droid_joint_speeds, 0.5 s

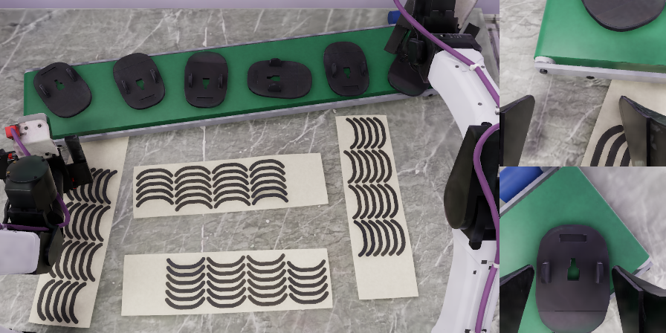R joints 1 134 109 -21 23 20, 592 -343 72, 65 -37 -66, -48 -88 2, 80. L joints -1 95 19 52 -18 -4, 362 348 29, 87 30 -39, 30 -95 -6, 86. Camera 2 -5 863, 39 -1 -92, 3 -100 2

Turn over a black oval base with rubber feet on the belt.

[0.00, 0.03, -0.03, 0.04, 0.00, 0.00, 0.08, 0.00, 0.00, 0.00, 0.00, 0.00, 0.00, 0.00]
